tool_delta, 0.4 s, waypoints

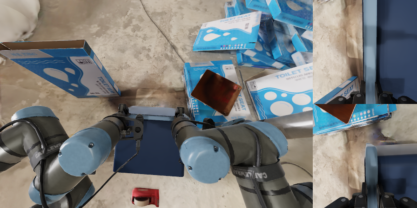R 91 499 99, 3 91 41, -6 41 -91, 17. L -129 499 113, 2 91 41, -6 41 -91, 16. Camera 968, 0 94 33, 100 0 0

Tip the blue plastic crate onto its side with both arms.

R499486520484500501483 L500485520483500500484
